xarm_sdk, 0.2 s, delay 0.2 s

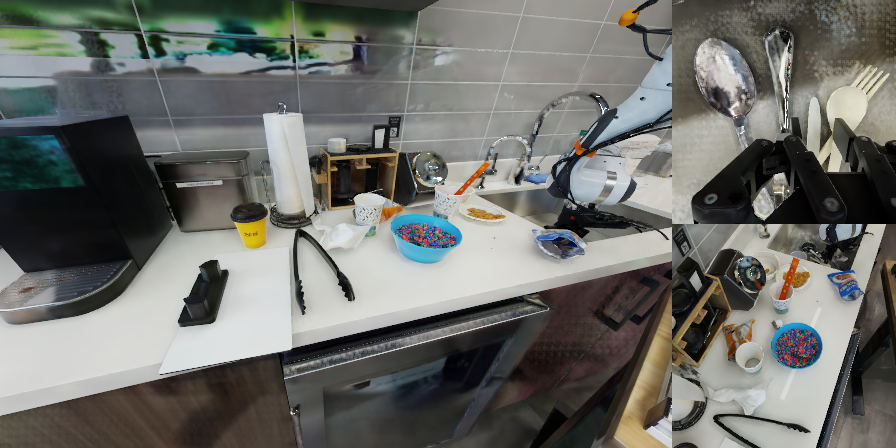R 344 -413 -134, 0 0 -100, 61 80 0, 36. Camera 186 667 370, 74 -47 -49, -54 -84 0
arm.set_servo_cartesian([343.9, -412.8, -134.3, -179.9, -0.2, 142.7])
arm.set_gripper_position(343)

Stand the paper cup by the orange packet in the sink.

arm.set_servo_cartesian([343.4, -411.6, -130.4, -180.0, -0.3, 142.7])
arm.set_gripper_position(335)
